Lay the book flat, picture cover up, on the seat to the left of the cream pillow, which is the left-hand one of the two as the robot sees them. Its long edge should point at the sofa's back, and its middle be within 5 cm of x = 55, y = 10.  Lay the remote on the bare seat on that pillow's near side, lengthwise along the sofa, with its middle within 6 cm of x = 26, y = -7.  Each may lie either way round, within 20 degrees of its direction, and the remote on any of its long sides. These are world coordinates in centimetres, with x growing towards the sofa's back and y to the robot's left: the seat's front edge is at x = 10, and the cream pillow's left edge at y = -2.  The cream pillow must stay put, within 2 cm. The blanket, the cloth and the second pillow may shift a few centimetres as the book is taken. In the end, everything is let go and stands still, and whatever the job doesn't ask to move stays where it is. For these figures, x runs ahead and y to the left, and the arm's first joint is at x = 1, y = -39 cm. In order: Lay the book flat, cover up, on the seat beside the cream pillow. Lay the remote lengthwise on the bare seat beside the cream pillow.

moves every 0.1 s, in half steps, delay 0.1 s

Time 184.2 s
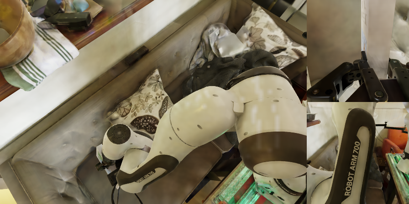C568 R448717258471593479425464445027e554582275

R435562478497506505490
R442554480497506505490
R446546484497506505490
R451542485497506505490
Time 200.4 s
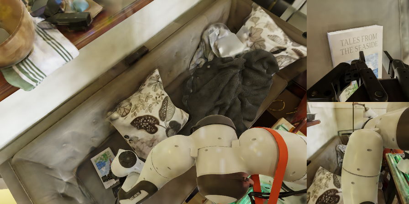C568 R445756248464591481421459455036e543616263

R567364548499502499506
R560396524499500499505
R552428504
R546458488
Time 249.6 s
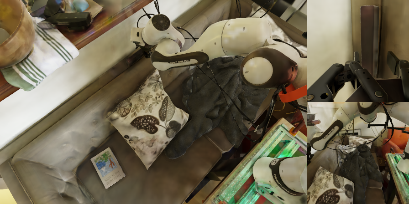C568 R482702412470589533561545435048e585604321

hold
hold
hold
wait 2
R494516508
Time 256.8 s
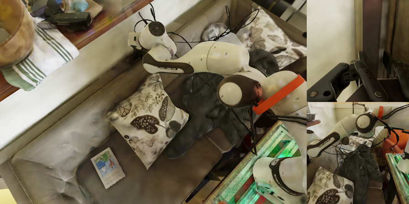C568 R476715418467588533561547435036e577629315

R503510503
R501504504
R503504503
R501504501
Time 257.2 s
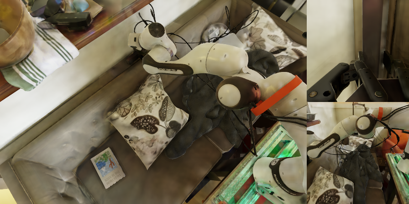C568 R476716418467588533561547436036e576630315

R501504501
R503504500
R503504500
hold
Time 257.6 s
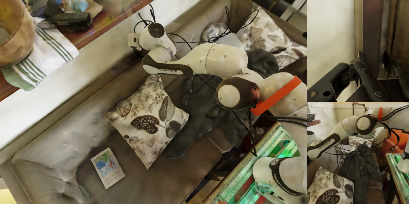C568 R476716418467588534561547436036e576631315

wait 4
R500500503501502501509
R497498505503500503509
R497502505503500503507
R494502503
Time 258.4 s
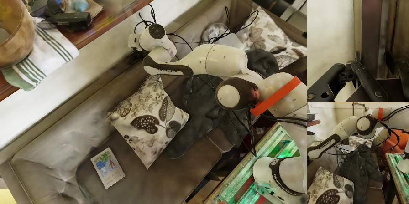C568 R477717419467588535561548437045e576631315

R494504503
R494508500
R493506498e492516488
R495504497
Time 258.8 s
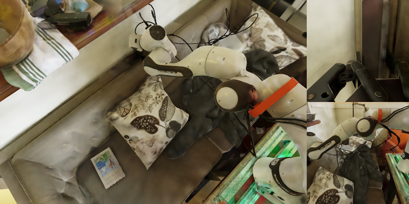C568 R477717420466587536559550437045e576633314

R495504494e496504496
R495504494e501500501
R496504493
R495502491e504498504
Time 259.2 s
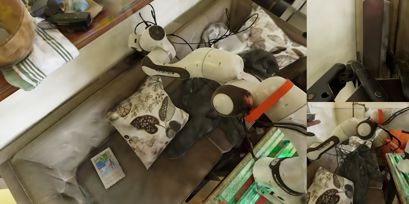C568 R476718420467587537559550437045e575635312

R495504491e507496507
R496504493
R498504491e507496507
R498504491e507496507
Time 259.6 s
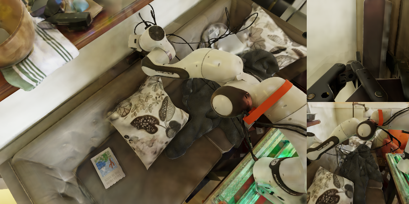C568 R476717420467587537560550437045e574635312

R498504491
R499504493
R499504493
R499504493
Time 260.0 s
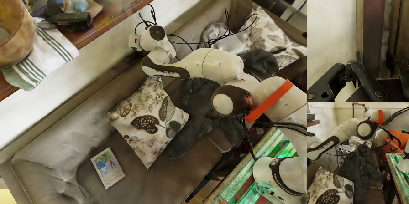C568 R476718420466587536560550437045e575635312

R500504494
R500502497
R500502497
Re505494506
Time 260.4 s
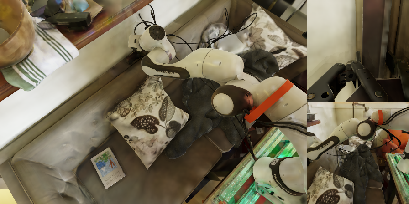C568 R476718419466587535560549437045e575635312

Re505494506
Re505494506
Re507494507
Re507494507
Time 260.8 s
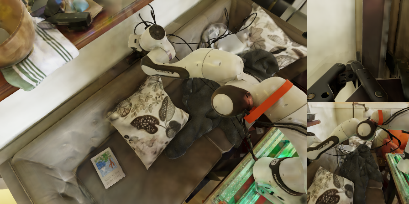C568 R476718419466587535560549437045e574635312

Re507494507
R503502500503502500460e503486506
R503502500503502500460e503486506
R503502500503502500460
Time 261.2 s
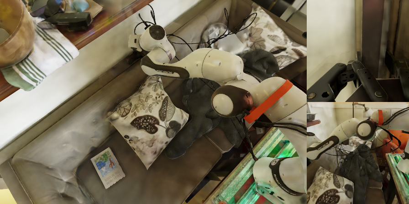C568 R475718419465587535560549437040e574635312

R503502500500502500461
R503502500500502500461
R503502500500502500461
hold
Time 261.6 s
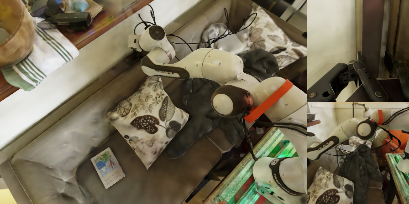C568 R475718419466587535560549437039e574635312

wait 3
R503496500
R503492500
R503486500
R503480500
R506472500500502500465
R504456504503502500472
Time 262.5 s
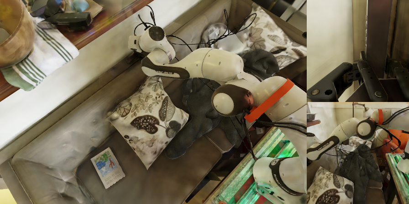C568 R476719418466588534561548437027e575633313

R508444503504502502473
R510434502504502502474
R517424501504502502474
R524416497e520362525
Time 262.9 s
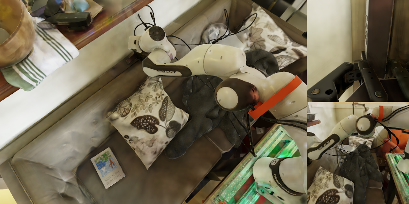C568 R476717416466588534561548437027e576626315

R523426498e516382518
R520438501
R515448502
R510454508
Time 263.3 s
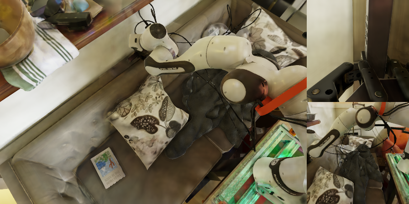C568 R478713415467588534562547437027e578618317

R507456510504504504490
R504456513504504504490
R504460510
R501470504
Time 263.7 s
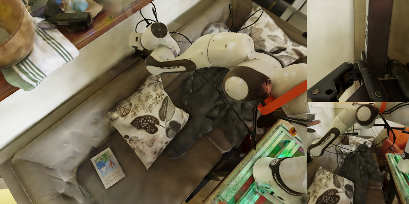C568 R479710416466587536560549437027e578614318

R500484500
R497496497
R497504497
R497506500
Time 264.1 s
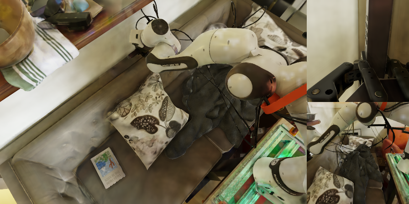C568 R479707416466587536560549437027e579611318

R497504503
R496502504
R496502504
R496502504
R496502504
R496502504
R496502504
R514486485
R532472466
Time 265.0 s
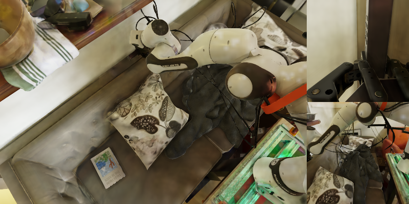C568 R479707416466587536560550437027e579609318

R540470458
R560460441
R573450429497500494490
R572452427497500494490
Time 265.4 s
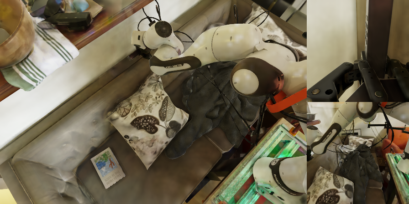C568 R481704413464585537558552437027e580603318

R575452416495498491490
R577452406493498490490
R575454401493498490490
R574456394492498488490
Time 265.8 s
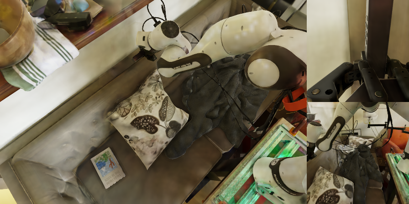C568 R487699405465586536558550436027e584589316

R573456386492498488490
R570456383492498488490
R562464404495498488490
R562464404495498488490
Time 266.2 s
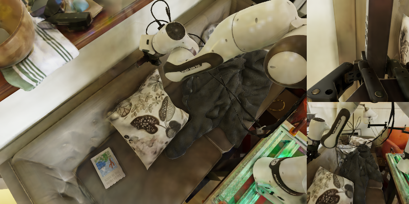C568 R494693392468589532560545434027e587575311

R560464403495498488490
R561462394492498488490
R553466409493498490490
R553464404493498490490
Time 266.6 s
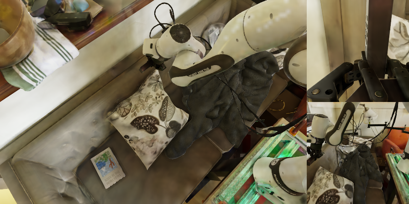C568 R499690381470591529562542433027e590566306

R554464398492498488490
R558464388491498487490
R552468405492498488490
R555470402491498487490
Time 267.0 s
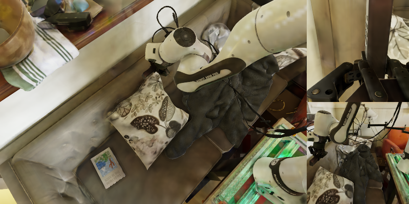C568 R503686370472592526563538432027e592559301

R556474398491498487490
R557476387491500487490
R551480404494500487490
R551482401494500487490
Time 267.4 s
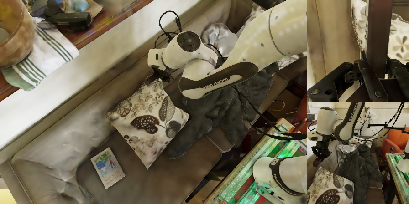C568 R507684359475594523564534431027e595553295

R551486398494500487490
R551490387492500485490
R545490403494500487490
R544494402495498488490
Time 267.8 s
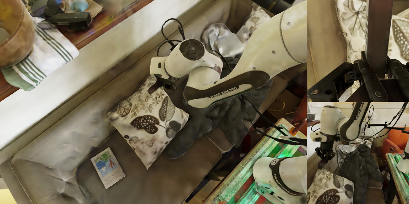C568 R510684347478596520565529430027e597549290

R544496399495498488490
R543502389495500488490
R536498406496500490490
R535502404498500489490
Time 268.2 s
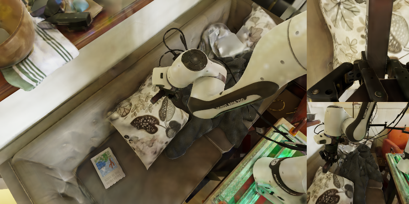C568 R513686335481597516566525429027e598546285

R534506403499498490490
R535510396499498490490
R533508414500498492490
R531510415500498492490
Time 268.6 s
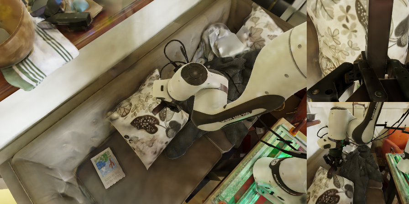C568 R515689322484598514566521428027e597545281

R530514417502498493490
R530520408502496493490
R527514425502496496490
R525518423502496496490
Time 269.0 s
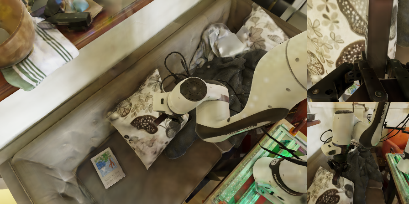C568 R517692310486598512567518428027e595544279

R524522422
R522528413502496496490
R520524426
R517528423
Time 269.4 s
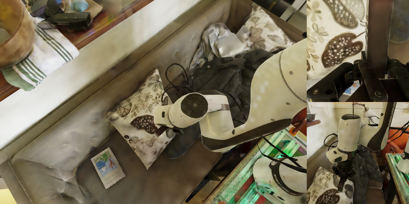C568 R518696301487598512567517428027e593544277

R517534423500496497490
R516540416499496496490
R515536427
R513532434
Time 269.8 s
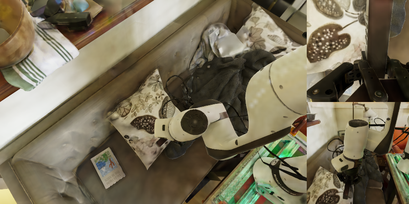C568 R519701289489599511567516428027e589545275

R514528444
R513524451500496497490
R512522457
R509518462
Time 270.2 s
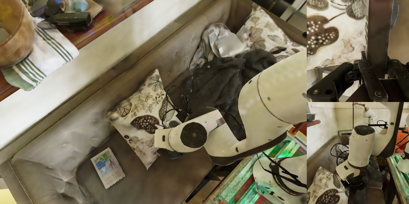C568 R520704282490599510567514427027e585547273

R510514469
R509512474
R506512476
R506512476500496497490
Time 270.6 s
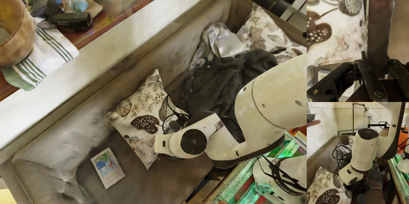C568 R520706278490599510567514427027e583548272

R506512476
R505510482
R504506486
R503504489
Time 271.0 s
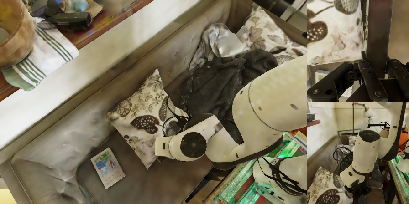C568 R521707276491599509567513427027e582548272

R503502492
R503502492
R503502492
R503502492
R503502495
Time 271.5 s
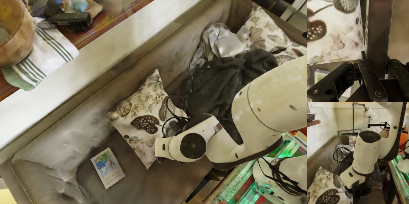C568 R520707276491599509568513428027e582548272

hold
hold
hold
hold
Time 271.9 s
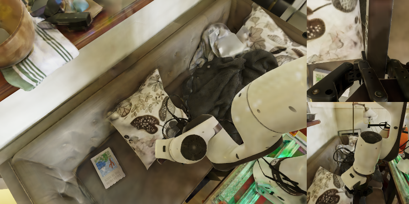C568 R521708275491599509569513429027e581549272

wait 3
R503514476
R503528449499500499490
R504540427
R502552418496500498490
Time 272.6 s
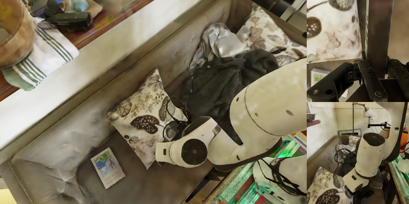C568 R522709271491599510569513429027e580549270

R500558419
R497562422494500500490
R497570428493502498490
R497576430493502498490
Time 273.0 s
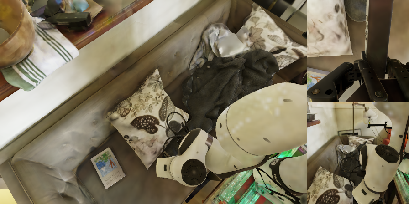C568 R523718258493599510569512429027e571555265

R495580435493500498490
R496586442492500500490
R496592447492500500490
R495594453492500500490
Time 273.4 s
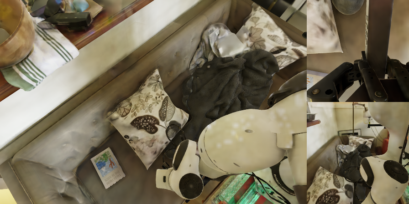C568 R523727250494599509569511429027e562562260

R495600461494500500490
R495604467494500500490
R494602473493502498490
R497606479493502498490
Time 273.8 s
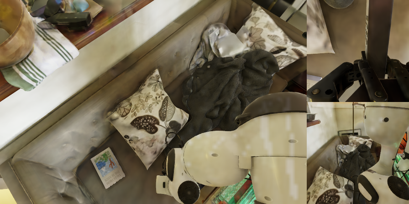C568 R523742245493599509569511429027e553576255

R498608480493502498490
R498604480493500498490
R498606483493502498490
R498606486493502498490
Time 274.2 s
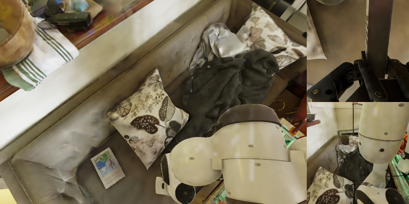C568 R523754243494599509570511429027e547588256

R498602486494502500490
R501594486494502500490
R501580486493502498490
R501566486493502498490
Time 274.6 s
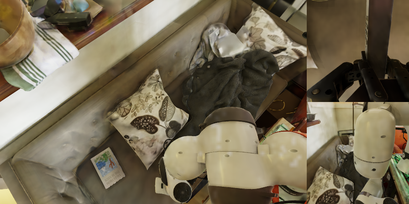C568 R523768243493599509569511429027e544600259

R501548489494502500490
R501540489
R502532490
R505528490
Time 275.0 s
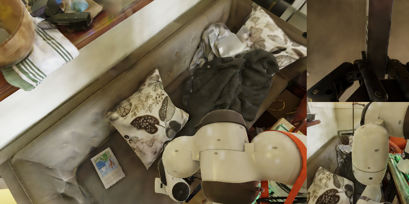C568 R522775242493599508569511428027e543608261

R506520492
R509520492
R509520492
R509522492
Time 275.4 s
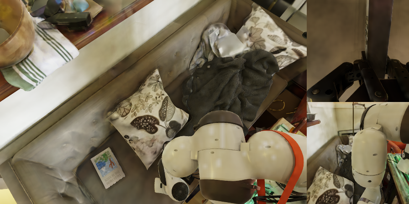C568 R522778242493599508569511428027e543611261

R509522492
R509516492495500497490
R509510492495500497490
R509506492
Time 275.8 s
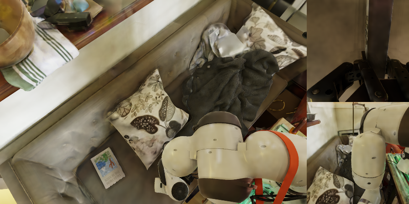C568 R522780242493599508569511428027e543613262

R509504492
R509502492495500497490
R509502492
R507502493
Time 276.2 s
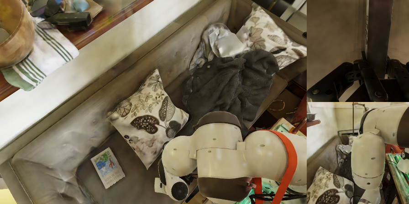C568 R522781241493599507569510428027e543614262

R506500495
R504500496
R503498497
hold
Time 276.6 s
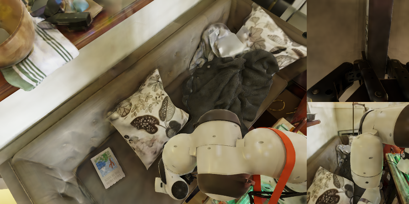C568 R523781241494600506569508428027e543614264

hold
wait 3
R500502500
R500506500
R500506500500500500532
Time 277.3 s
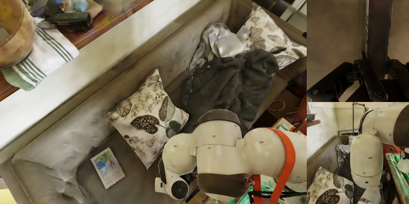C568 R523781241494600505569508428027e543614264

R500506500500500500532
R499506501500500500532
R499506501500500500523
R499506501500500500513
